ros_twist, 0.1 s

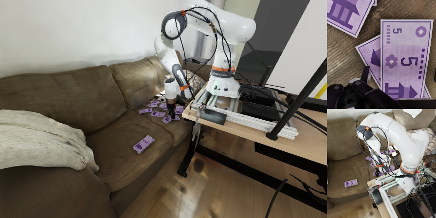R 276 120 170, -4 -7 -100, -70 72 -2, 88. Camera -76 812 779, 44 -70 -56, -85 -53 0

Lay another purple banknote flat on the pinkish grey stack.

twist: {linear: {x: 0.001, y: 0.001, z: 0.005}, angular: {x: 0.00, y: 0.00, z: 0.00}}
gripper: {position: 0.088}
